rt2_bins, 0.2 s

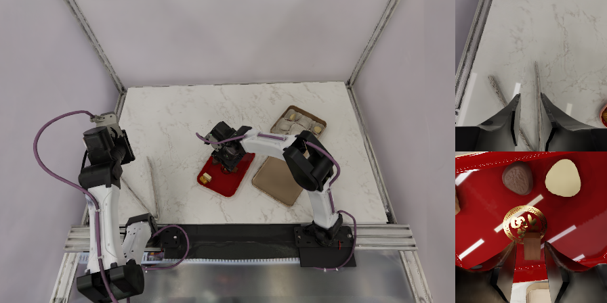R 277 22 34, 20 28 -94, 81 -59 0, 34. L 237 365 234, 79 20 -58, 26 -97 0, 23. Camera -190 -5 945, 50 4 -86, 0 -100 -4

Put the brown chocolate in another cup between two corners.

0 127 127 128 127 130 128 155 128 128 128 128 128 128 186
